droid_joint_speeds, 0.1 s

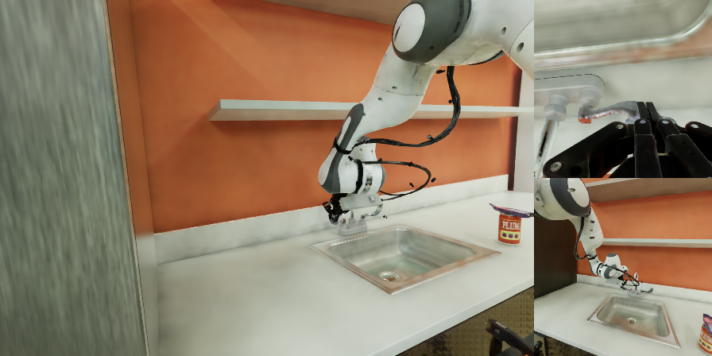R joints -5 37 -2 -111 14 181 -17, 735 -118 91, 53 -9 -85, 11 99 -3, 0. Camera -62 465 374, 92 -37 -12, -37 -93 -6

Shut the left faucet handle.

[0.05, 0.07, -0.04, 0.14, 0.00, -0.08, 0.03, 1.00]
